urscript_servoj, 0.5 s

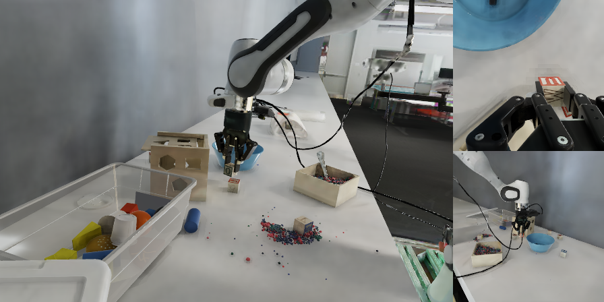R joints 1 16 -21 -119 9 136 -95, 553 -199 53, 3 1 -100, -93 35 -2, 30. Camera 365 625 363, 23 -92 -30, -96 -27 9
servoj([0.0126, 0.2780, -0.3718, -2.0783, 0.1649, 2.3693, -1.6506])
rq_move(169)

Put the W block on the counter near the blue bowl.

servoj([0.0189, 0.2512, -0.3809, -2.0601, 0.1161, 2.2998, -1.6115])
rq_move(254)
